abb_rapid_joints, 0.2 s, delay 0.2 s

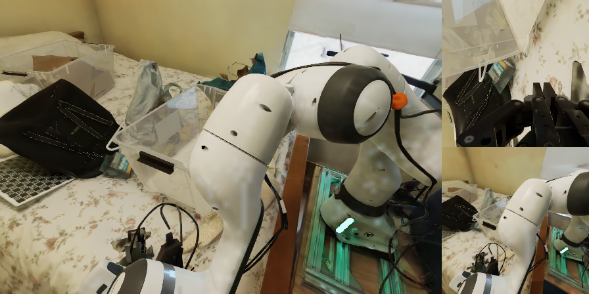R joints 34 58 29 -89 -82 86 57, 524 368 119, 60 -69 -41, -27 31 -91, 7. Camera 225 560 679, 31 -72 -62, -89 -45 7
MoveAbsJ [34.2,57.6,28.5,-88.5,-81.9,86.1,56.9], vmax, fine, tool0;
g_MoveTo 7.0;

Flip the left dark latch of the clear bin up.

MoveAbsJ [25.1,38.9,30.2,-107.5,-79.4,88.9,55.6], vmax, fine, tool0;
g_MoveTo 0.3;
